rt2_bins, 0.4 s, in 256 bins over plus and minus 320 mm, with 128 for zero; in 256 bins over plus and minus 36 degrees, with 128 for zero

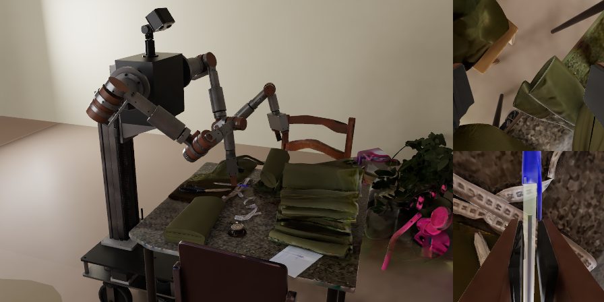R 345 7 74, 12 2 -99, 35 -94 3, 8. L 463 450 154, 27 1 -96, 63 -76 17, 72. Camera 940 -1742 900, -32 88 -34, 94 34 0

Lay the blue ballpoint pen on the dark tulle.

0 92 164 123 141 116 171 242 128 128 128 128 128 128 0
